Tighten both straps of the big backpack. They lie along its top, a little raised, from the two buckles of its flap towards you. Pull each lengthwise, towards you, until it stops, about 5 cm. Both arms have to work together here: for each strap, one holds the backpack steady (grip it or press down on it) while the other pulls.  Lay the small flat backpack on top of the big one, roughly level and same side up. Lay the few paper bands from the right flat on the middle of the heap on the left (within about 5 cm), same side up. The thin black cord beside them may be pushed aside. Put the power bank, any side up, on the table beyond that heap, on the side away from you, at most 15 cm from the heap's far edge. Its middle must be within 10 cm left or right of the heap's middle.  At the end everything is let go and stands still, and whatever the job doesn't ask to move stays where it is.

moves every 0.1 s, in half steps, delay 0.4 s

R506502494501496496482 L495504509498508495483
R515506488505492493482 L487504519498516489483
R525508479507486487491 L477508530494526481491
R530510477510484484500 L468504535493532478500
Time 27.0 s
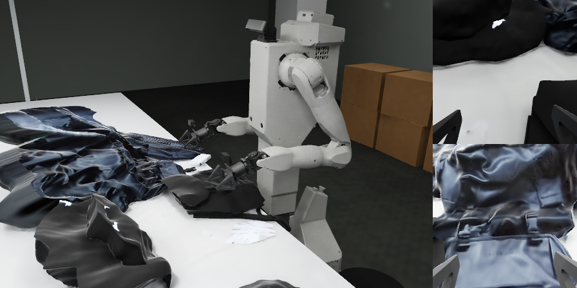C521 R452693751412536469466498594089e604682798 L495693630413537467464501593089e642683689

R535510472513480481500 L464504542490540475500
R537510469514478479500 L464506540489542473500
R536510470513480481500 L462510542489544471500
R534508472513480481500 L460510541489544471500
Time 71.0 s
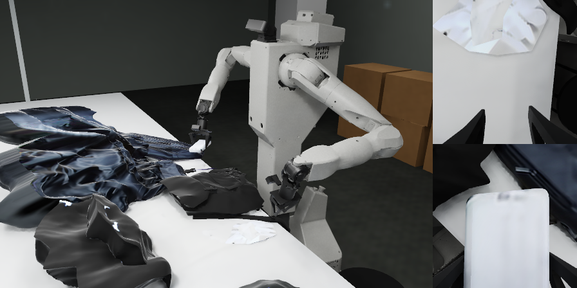C521 R474705769487591461406501533074e521604876 L559701582483594528586500550042e663644617

R463462306495490502490e402626371
R468460287494488504490e370592354
R474456270494486504490e347560335
R484460259496484505490e331536314
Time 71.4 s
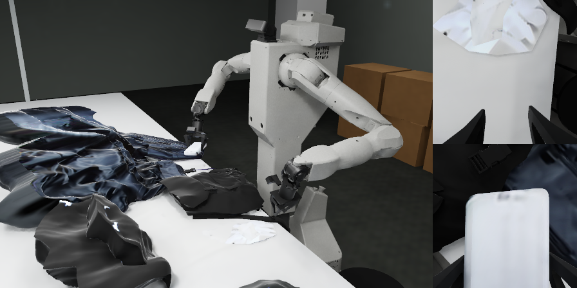C521 R470701747489591459404502529074e512621867 L559701582483594528586500550042e663644617

R491464242498482506490e321524289
R498466221499480508490e315516262
R506464198499478508490e314510236
R516464183499476508490e320504213
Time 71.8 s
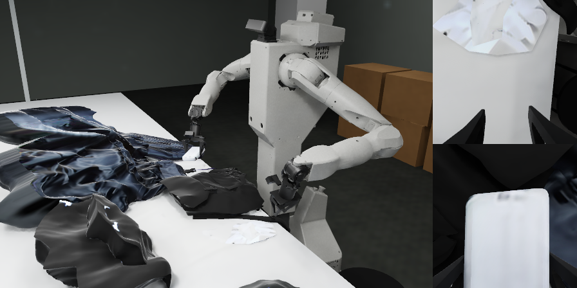C521 R469701728491590457404503526074e502633854 L559701582483594528586500550042e663644617

R519466175501476509490e333496196
R522468170501474509490e350488183
R527470163503474510490e367480170
R534472157503474510490e385472157
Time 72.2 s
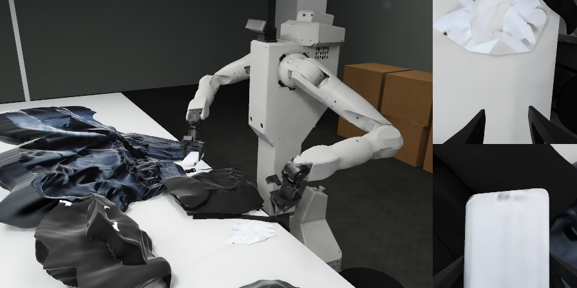C521 R469701708493589456403504523074e490637838 L559701582483594528586500550042e663644617

R537472148501474509490e402462146
R540474138500474511490e421454134
R542476128500474511490e442444122
R548492122500476511490e470448115
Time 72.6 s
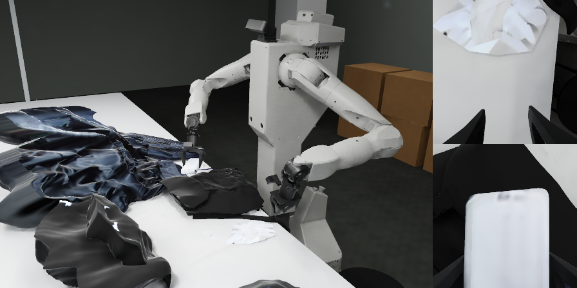C521 R470701685496589455402504518074e478638816 L559701582483594528586500550042e663644617

R554508118500478511490e500454109
R564532115499480510490e533470106
R572556116499482510490e569484104
R579586118499484508490e606502104
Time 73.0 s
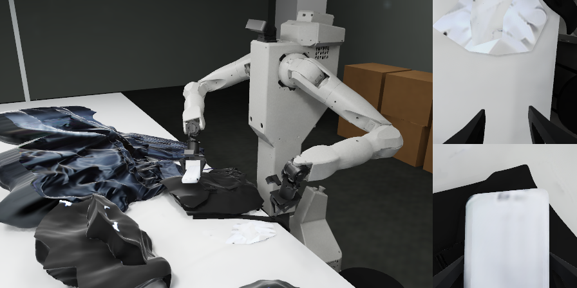C521 R472701663498590456401504512074e471637794 L559701582483594528586500550042e663644617

R585610120497486508490e643516105
R582640153497488508490e668536131
R577666184497490508490e691552156
R575678225497492508490e699562193
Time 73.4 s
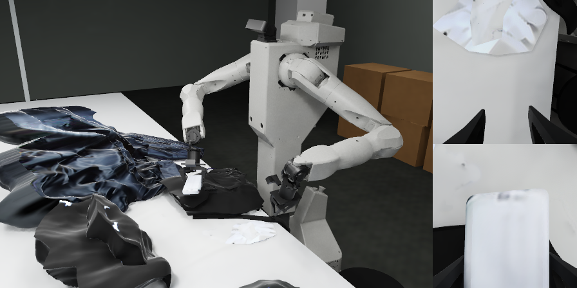C521 R474706641499590456400503509074e471637772 L559701582483594528586500550042e663644617

R574686265498492506490e702566226
R572674305499492504490e692564265
R566654339499494504490e680558301
R559622370499494504490e654546338
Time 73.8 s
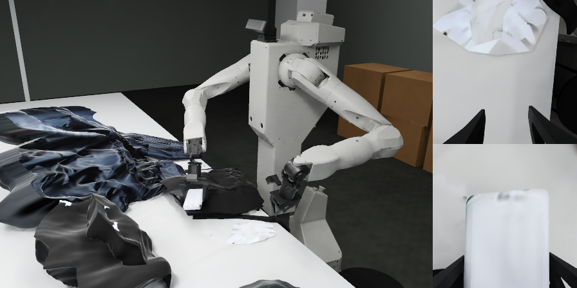C521 R475714621498590456400501507074e477640751 L559701582483594528586500550042e663644617

R551588399499494504490e625532375
R543560426e594522408
R536534451e561512443
R524508475
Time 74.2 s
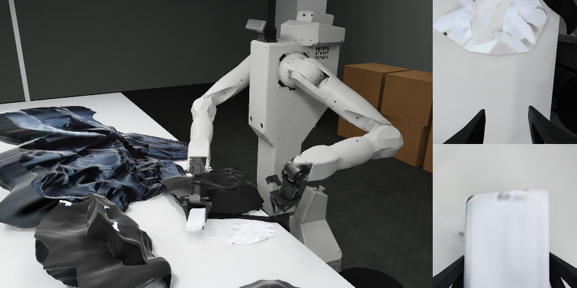C521 R479730606498590456400500506074e490646733 L559701582483594528586500550042e663644617

R510496489
R490498499
R485496499
R490494499
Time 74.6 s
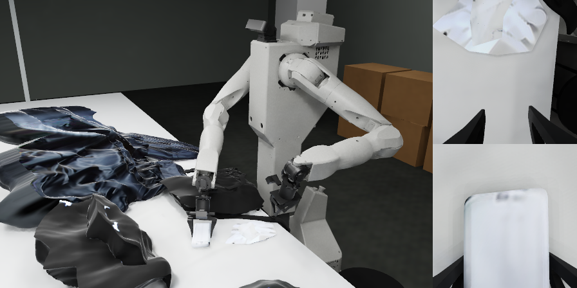C521 R487737596499590456400499502073e502649721 L559701582483594528586500550042e663644617

R490494499
R492494497
R495494496
R496496499
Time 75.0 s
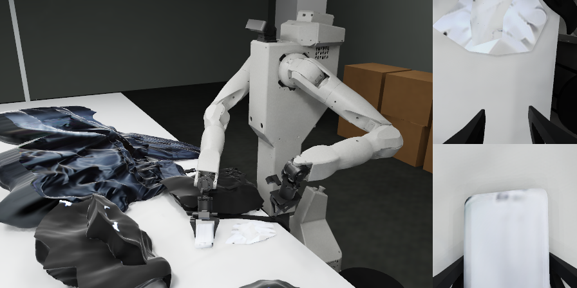C521 R487738596499590456400500503073e503649720 L559701582483594528586500550042e663644617

hold
hold
R501498496
R501498496
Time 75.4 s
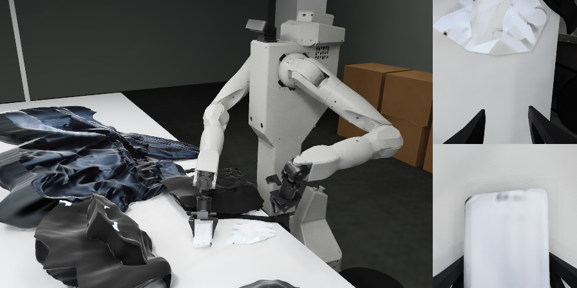C521 R485738597498590456400499503073e502649721 L559701582483594528586500550042e663644617

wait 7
R500500500498500499518
R500500500498500499518
R501500503501500498516
R501508509
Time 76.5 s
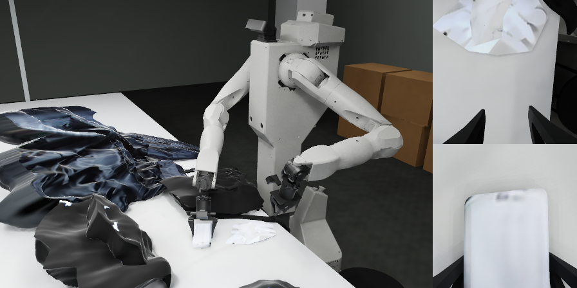C521 R484738597498589455400499503073e502649721 L559701582483594528586500550042e663644617

R501510509
R502508507
R501506504
R501504503
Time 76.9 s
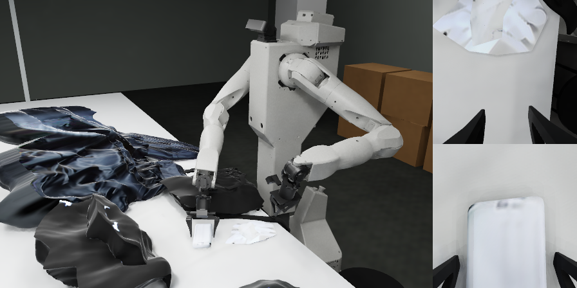C521 R484736595498589454400500503089e502649720 L559701582483594528586500550042e663644617

R499504504
R502478505
R504454508
R504418512
R487394523497502501500
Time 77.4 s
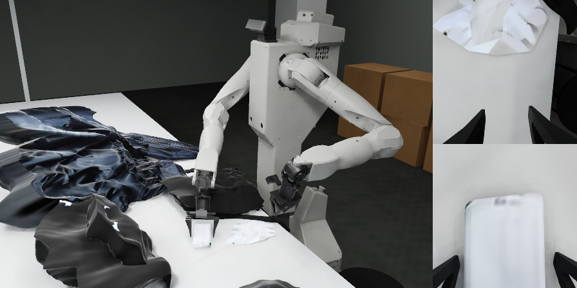C521 R484737596498589454400500503089e501649721 L559701582483594528586500550042e663644617

R466394554490510505500e440510597
R456406580485518505500e444524622
R446436615482526504500e452538653
R441456640479530505500e461544675
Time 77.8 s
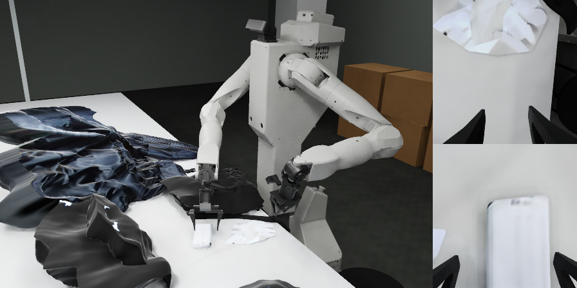C521 R488723598499589454400501503089e495649728 L559701582483594528586500550042e663644617

R431454652475534506500e469542688
R422446663470538506500e477536700
R415438673468542508500e487530710
R411436685467544509500e496526718
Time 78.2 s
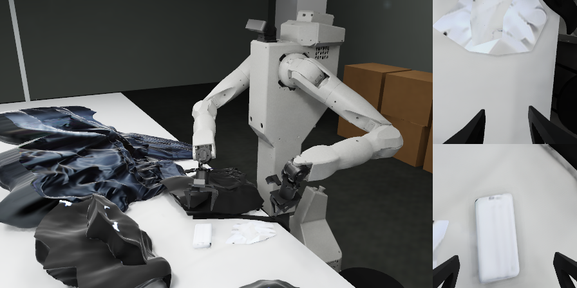C521 R480709610490584447401497514089e487651746 L559701582483594528586500550042e663644617

R410438697467546509500e512522723
R411438708467548509500e525518726
R421450720471550509500e542518727
R433462733476550506500e556514724
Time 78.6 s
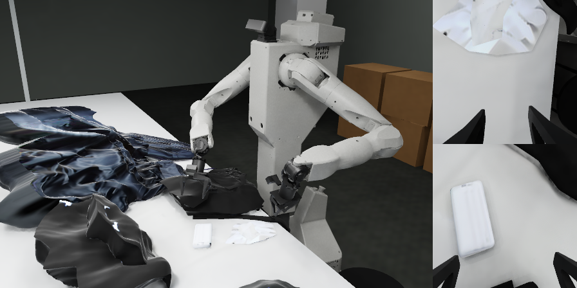C521 R472703625481577439404497527089e484655766 L559701582483594528586500550042e663644617

R452480742484550503500e570512720
R464494748491550501500e583506714
R474504750496550501500e590498704
R482510746498548499500e596490696
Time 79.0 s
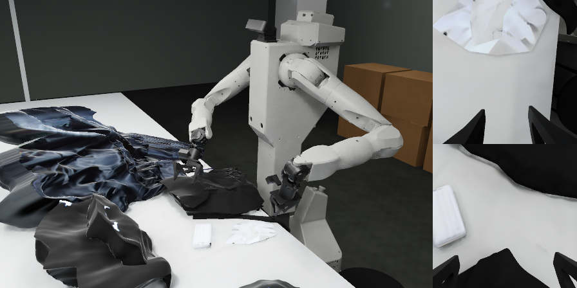C521 R461695648465567434411499546089e487658792 L559701582483594528586500550042e663644617

R488514742501546498500e597478686
R492516735503546499500e597468675
R495518728503544497500e594456663
R498520718503542497500e588444651
